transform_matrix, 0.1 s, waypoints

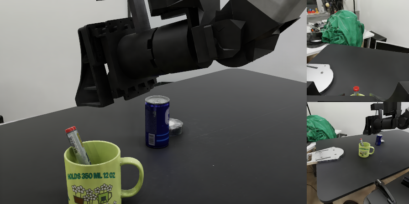R 473 119 189, 93 22 -28, 23 -97 1, 47. Camera 30 376 355, 73 -60 -33, -64 -77 0
matrix: 0.272 0.234 0.933 0.473 0.074 -0.972 0.222 0.119 0.959 0.009 -0.282 0.189; gripper: 0.047

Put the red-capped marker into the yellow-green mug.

matrix: 0.285 0.233 0.930 0.458 0.077 -0.972 0.220 0.115 0.956 0.009 -0.295 0.190; gripper: 0.048
